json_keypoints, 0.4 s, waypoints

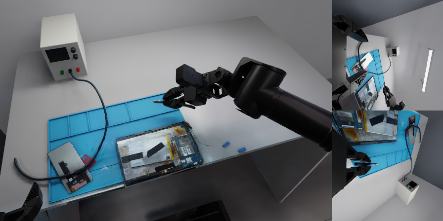R 687 -87 62, 47 59 -66, 88 -29 37, 12. L 475 328 149, 92 -27 -27, -29 -96 -2, 94. Camera 153 81 659, 63 -19 -76, -29 -96 0
{"right": {"points": [630.6, -157.6, 141.1, 672.8, -82.4, 56.1, 700.7, -91.4, 67.9]}, "left": {"points": [364.5, 360.5, 181.7, 458.7, 272.8, 148.3, 491.9, 382.3, 150.7]}}

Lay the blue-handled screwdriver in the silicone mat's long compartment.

{"right": {"points": [665.3, -132.8, 108.8, 702.2, -56.1, 23.6, 720.4, -58.6, 31.6]}}
